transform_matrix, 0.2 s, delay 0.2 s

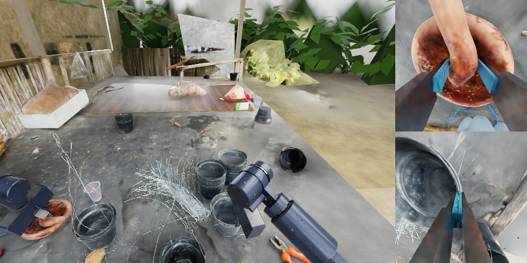R 568 -146 127, 20 5 -98, -95 -24 -21, 2. L 634 623 43, 28 3 -96, -94 21 -26, 42. Base. Camera 142 1 754, 87 0 -50, 0 -100 1
right matrix: 0.243 -0.949 0.200 0.568 -0.970 -0.239 0.047 -0.146 0.003 -0.205 -0.979 0.127; gripper: 0.002
left matrix: -0.197 -0.941 0.276 0.634 -0.976 0.215 0.034 0.623 -0.091 -0.263 -0.961 0.043; gripper: 0.042
base: 0.000 0.000 0.000

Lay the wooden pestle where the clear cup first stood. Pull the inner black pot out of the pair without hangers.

right matrix: 0.244 -0.949 0.201 0.568 -0.970 -0.238 0.051 -0.146 0.000 -0.207 -0.978 0.131; gripper: 0.000
left matrix: -0.203 -0.940 0.275 0.633 -0.975 0.221 0.036 0.623 -0.094 -0.260 -0.961 0.050; gripper: 0.022
